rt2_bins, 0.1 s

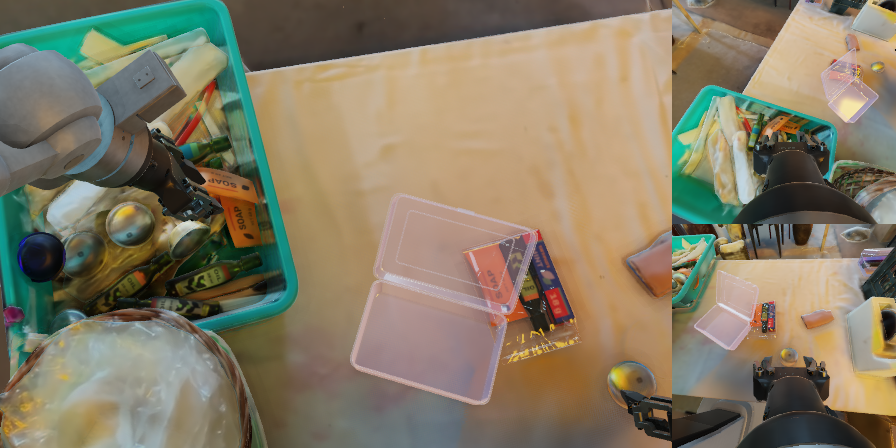R 261 -317 70, 45 11 -89, 14 -99 -5, 73. L 508 145 123, 14 -33 -93, -89 -45 2, 41. Camera 116 42 975, 37 -4 -93, -10 -100 0

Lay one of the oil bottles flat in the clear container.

0 127 128 126 126 128 129 72 141 139 125 127 129 117 152
